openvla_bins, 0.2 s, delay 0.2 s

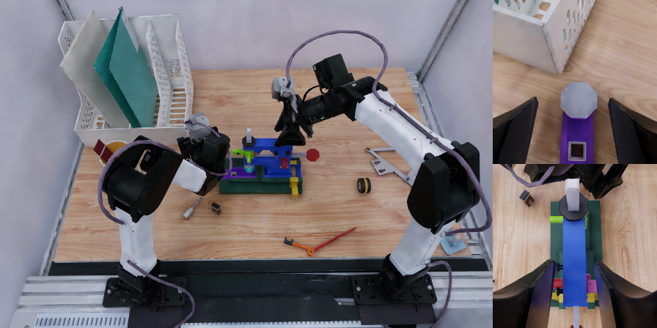R 79 -72 879, -85 29 45, 0 -84 54, 38. L -148 -53 1077, -37 -55 75, 92 -34 21, 66. Camera 920, -1 -53 -85

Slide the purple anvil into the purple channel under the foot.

128 128 128 128 128 128 117 128 129 129 127 127 129 200
